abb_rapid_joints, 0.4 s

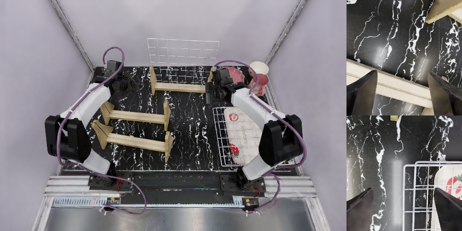R joints 20 93 71 -33 12 11, 383 -193 131, 61 1 -79, 7 -100 5, 70. L joints -9 90 73 -33 -4 -35, 400 238 160, 64 -2 -77, 35 -88 33, 61. Camera -142 -5 854, 51 3 -86, 4 -100 -1
T_ROB_R: MoveAbsJ [20.2,93.4,71.3,-32.6,12.2,11.1], vmax, fine, tool0;
T_ROB_R: g_MoveTo 69.8;
T_ROB_L: MoveAbsJ [-9.1,90.1,72.7,-33.1,-3.9,-35.5], vmax, fine, tool0;
T_ROB_L: g_MoveTo 60.6;

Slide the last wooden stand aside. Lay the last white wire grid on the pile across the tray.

T_ROB_R: MoveAbsJ [28.1,97.7,71.3,-9.3,25.5,13.5], vmax, fine, tool0;
T_ROB_R: g_MoveTo 70.6;
T_ROB_L: MoveAbsJ [-15.0,93.5,66.6,-12.5,-11.0,-26.0], vmax, fine, tool0;
T_ROB_L: g_MoveTo 55.0;
